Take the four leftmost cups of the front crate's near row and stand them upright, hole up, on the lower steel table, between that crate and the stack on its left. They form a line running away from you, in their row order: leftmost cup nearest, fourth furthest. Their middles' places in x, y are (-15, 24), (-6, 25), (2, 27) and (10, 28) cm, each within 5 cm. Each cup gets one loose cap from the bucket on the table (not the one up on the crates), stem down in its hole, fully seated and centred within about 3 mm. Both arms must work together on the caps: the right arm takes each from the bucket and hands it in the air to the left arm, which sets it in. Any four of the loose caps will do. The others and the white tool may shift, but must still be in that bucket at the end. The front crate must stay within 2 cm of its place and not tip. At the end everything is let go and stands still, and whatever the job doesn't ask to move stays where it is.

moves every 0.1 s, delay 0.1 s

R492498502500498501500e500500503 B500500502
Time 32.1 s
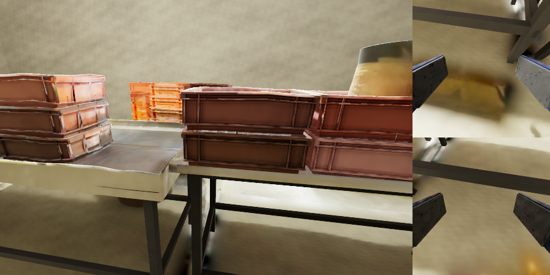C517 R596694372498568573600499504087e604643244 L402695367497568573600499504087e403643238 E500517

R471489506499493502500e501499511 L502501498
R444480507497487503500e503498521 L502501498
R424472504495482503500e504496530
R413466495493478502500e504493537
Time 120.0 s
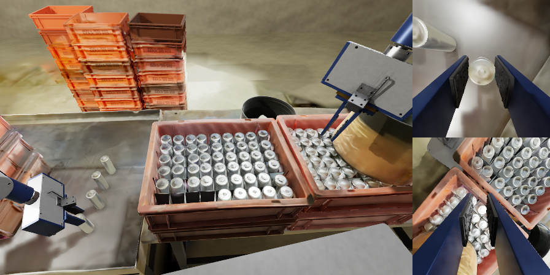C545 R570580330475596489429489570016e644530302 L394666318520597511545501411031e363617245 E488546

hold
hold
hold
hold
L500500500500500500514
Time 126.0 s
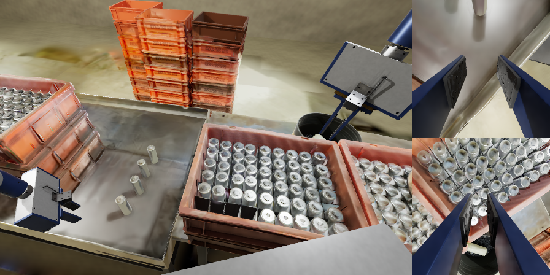C545 R572583339475596488430490571016e645531309 L395660322520597512545501411037e364615252 E488546

R512520537495509498500e489502512
R517526541495511497500e487502513
R524530543495511495500e485503514
R531533543496511493500e484504515
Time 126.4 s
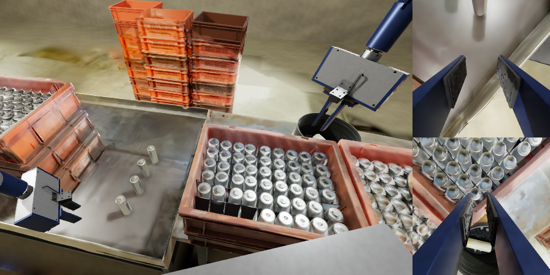C545 R578592355476596485441498581016e640532314 L395660322520597512545501411037e364615252 E488546

R536535540496512492500e484504515
R540533535497511492500e484504514
R541530529498509492500e486505512
R541526523498509491500e486505511
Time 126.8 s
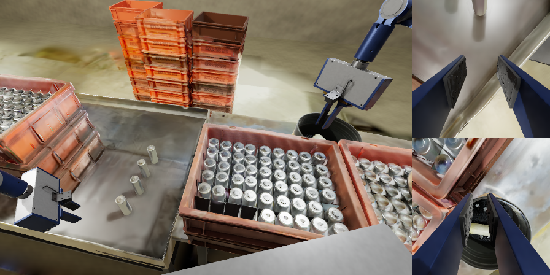C545 R594606372484597484455508589016e634534320 L395660322520597512545501411037e364615252 E488546

R536520517498508492500e488504509
R528514512499505494500e491503507
R516507507500503497500e495502504
R506503502e498501502
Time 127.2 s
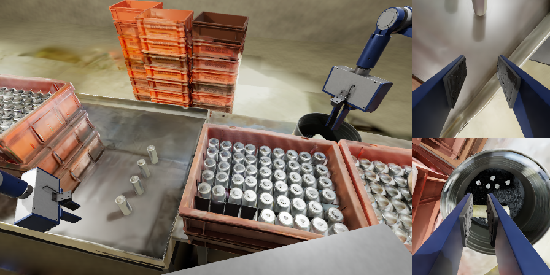C545 R608613378493598483465513593016e630535323 L395660322520597512545501411037e364615252 E488546

hold
hold
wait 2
R497522502499498501500e497509504
R493569502498496503500e496529510
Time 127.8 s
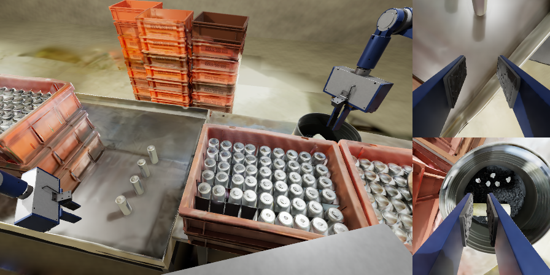C545 R608616379493598483465514593016e630537324 L395660322520597512545501411037e364615252 E488546

R493603495498496504500e496544511
R497586490498497503500e499537507
R500536494e499516503
R500507498
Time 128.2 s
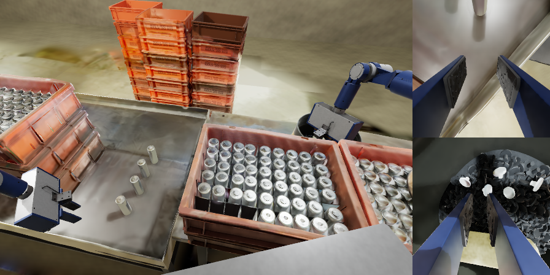C545 R607648377490597480460515590016e628550327 L395660322520597512545501411037e364615252 E488546

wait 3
R499500501
R497501502
R497501503
R498501502500500501500
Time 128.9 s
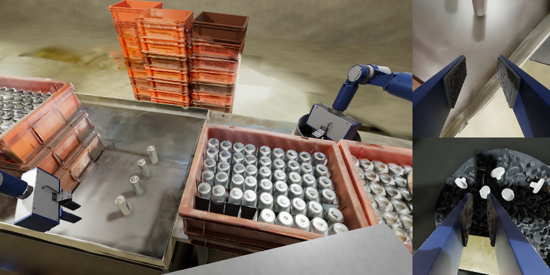C545 R606649378490597480460514590016e628551328 L395660322520597512545501411037e364615252 E488546

R498501500
R499501499
hold
hold
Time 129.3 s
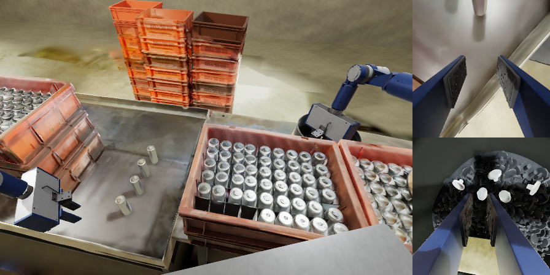C545 R605649378489597480459514590016e627551328 L395660322520597512545501411037e364615252 E488546

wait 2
R500502500
R500504500499500500500
R501504500
R501502501
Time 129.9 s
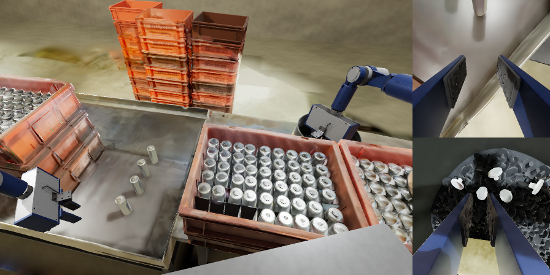C545 R606650378489597480460514590016e627552328 L395660322520597512545501411037e364615252 E488546

hold
hold
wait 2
R500500500500500500495
R500500500500500500495
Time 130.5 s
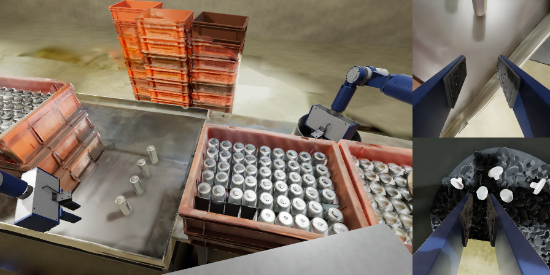C545 R606651378489597479460515590015e626552329 L395660322520597512545501411037e364615252 E488546

R500500500500500500495
R500500500500500500495
R500500500500500500495
R500500500500500500495
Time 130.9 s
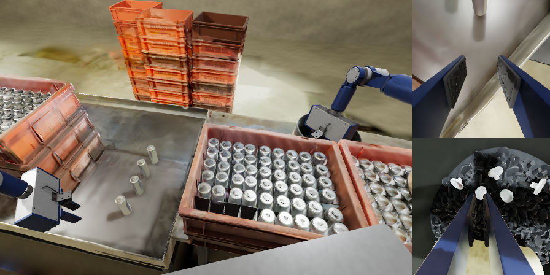C545 R606651378489597479460515590007e626552329 L395660322520597512545501411037e364615252 E488546

R500500500500500500495
R500500500500500500495
R500500500500500500495
R500500500500500500508
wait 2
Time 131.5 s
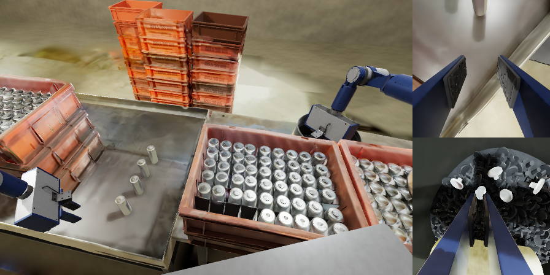C545 R606651378489597479460515590006e626552329 L395660322520597512545501411037e364615252 E488546

hold
R501477503e499489500
R503426508e498465497
R505388506e498448492
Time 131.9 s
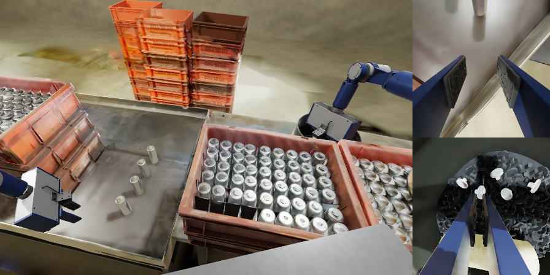C545 R606643379489597478460516590005e626549328 L395660322520597512545501411037e364615252 E488546

R504407500e499457491
R502458499e500481495
R501492500
hold
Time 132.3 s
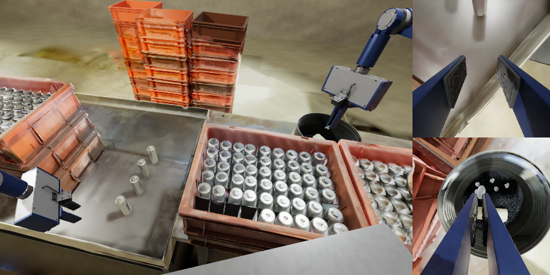C545 R607614380488597480460514591005e625535326 L395660322520597512545501411037e364615252 E488546

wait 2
R487499507502497502500e496500502
R452495524509490505500e486499507
R407486541518482510500e473497511
R369473545523477516500e463496513
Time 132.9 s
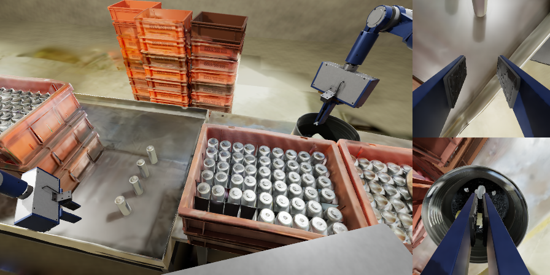C545 R593612387485598488450503587005e620535328 L395660322520597512545501411037e364615252 E488546

R340459536525474520500e454496513
R335448517525474521500e453496511
R345441498522476521500e457497507
R379447486516482518500e465498504
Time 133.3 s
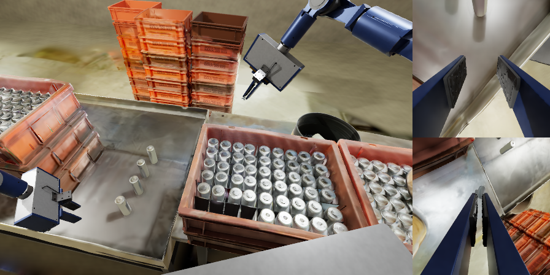C545 R527594399456589512429458556005e603534333 L395660322520597512545501411037e364615252 E488546

R426465486510489512500e480498501
R473486494504496505500e493499500
R496497499
hold
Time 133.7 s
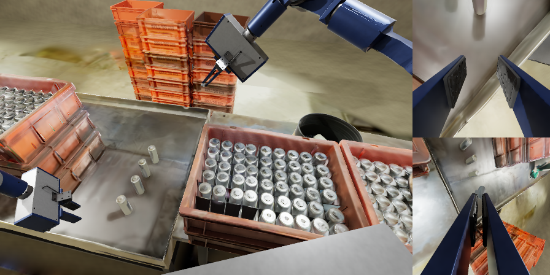C545 R500582395442580515429441540005e594533334 L395660322520597512545501411037e364615252 E488546

hold
hold
L508498506501500497500e503501502
L530494523504499489500e513505510
L560485546509498480500e527508519
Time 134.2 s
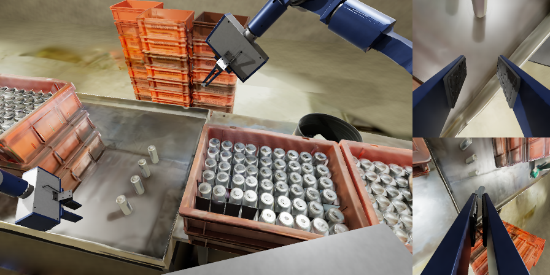C545 R500582395442580515429441540005e595533334 L398660325524596513546500411037e366616253 E488546

L586470566513498471500e540509528
L603451577515497463500e550506534
L612429582515495458500e559501537
L612409579514494456500e565494538
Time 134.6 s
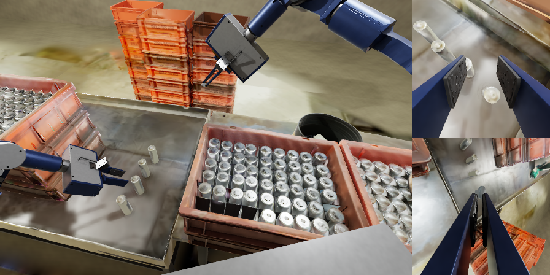C545 R500582395442580515429441540005e595533334 L436644353563571531549495413037e383618265 E488546

L604396572512493457500e567487536
L592395559508494459500e565481531
L578401547505495463500e560477525
L561415535502495469500e551477518
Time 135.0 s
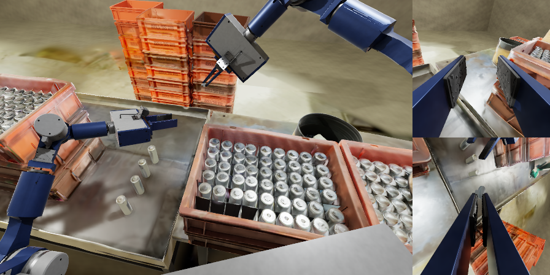C545 R500582395442580515430441540005e595533334 L477603382587517546549477416037e409613278 E488546

L544436523501497477500e539481511
L525463512500499487500e523488506
L509486504500499495500e508495502
L502497501
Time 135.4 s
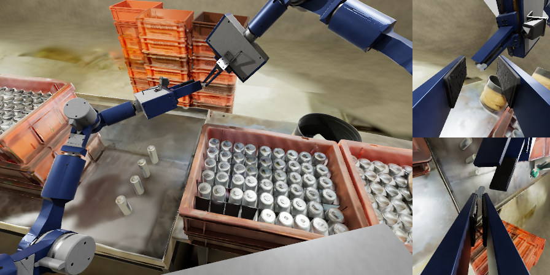C545 R500582395442580515430441540005e595533334 L494580391586490549543464417037e424606283 E488546

hold
hold
hold
L501500500500500500495
L503500501500500500495
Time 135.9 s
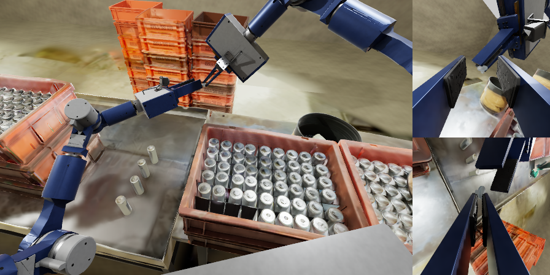C545 R500582395442580515430441540005e595533334 L494579391586490550544464418036e424607283 E488546

L504499502500500500489
L504499502500500500490
L504499502
L504500501
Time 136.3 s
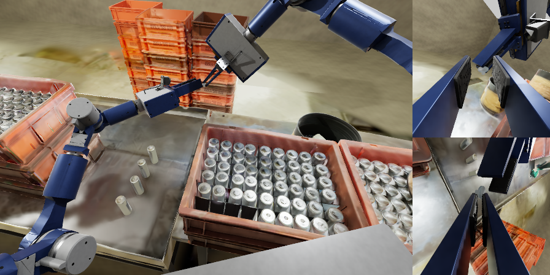C545 R500582395442580515429441540005e595533334 L495579392586490550544464418026e425606284 E488546

L504500501
L505499502
L505499502
L503499501
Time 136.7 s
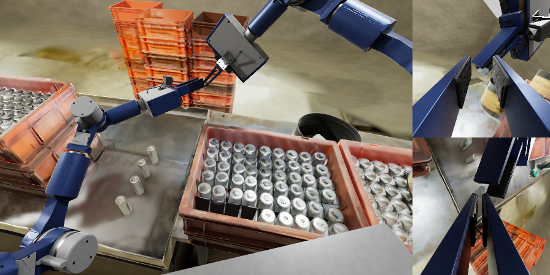C545 R500582395442580515430441540005e595533334 L496579393586490550544464418025e426605284 E488546

hold
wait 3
L502500501
L503499501
L504499501
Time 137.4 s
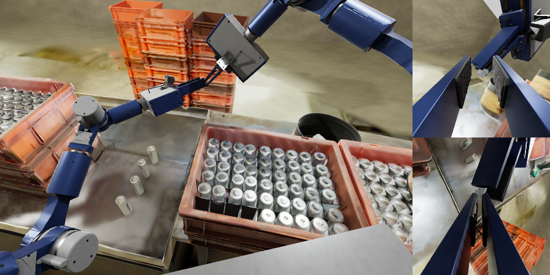C545 R500582395442580515430441540005e595533334 L497579393586490550544464418025e426604284 E488546

L503499501
hold
hold
hold
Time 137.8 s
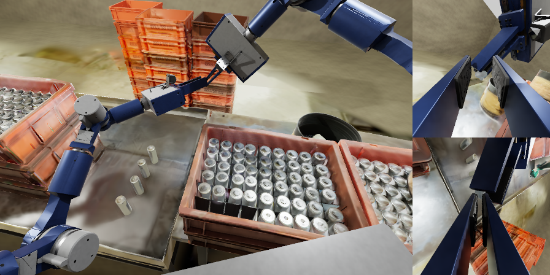C545 R500582395442580515430441540005e595533334 L498579393586490550544464418025e427604285 E488546

hold
L501501501
L501502501
hold
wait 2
